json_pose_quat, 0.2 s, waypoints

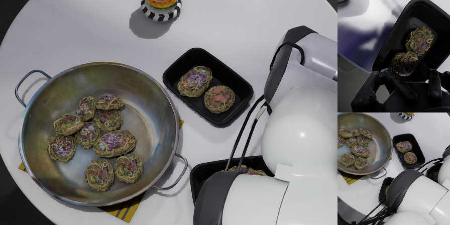R 425 -609 53, -1 0 -100, 87 -50 0, 69. Camera 141 -13 1105, 40 -25 -88, -53 -85 0
{"arm": {"position": [0.425, -0.609, 0.053], "rotation": [0.001, 0.865, 0.502, -0.004], "gripper": 0.069}}

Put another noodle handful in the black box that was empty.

{"arm": {"position": [0.425, -0.606, 0.086], "rotation": [-0.001, 0.865, 0.502, -0.005], "gripper": 0.068}}
